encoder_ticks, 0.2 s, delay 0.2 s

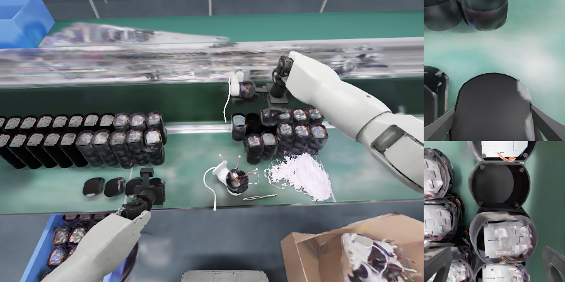R joints -58 -25 65 52 20 -18 77, 742 -172 176, 0 10 -99, 100 6 1, 89. L joints -14 43 -25 -103 56 24 -31, 457 296 31, 66 2 -75, 2 -100 0, 62. Torso joints -88. Base. Head 0 58. Camera 160 60 834, 54 1 -84, 0 -100 -1
1385,1761,2786,2642,2271,1838,2926,89,1890,2535,1764,875,2680,2316,1694,62,-88,0,0,2048,2048,2707

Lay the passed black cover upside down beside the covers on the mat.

1361,1792,2819,2588,2307,1835,2929,90,1897,2527,1759,893,2669,2302,1703,40,-88,0,0,2048,2048,2707
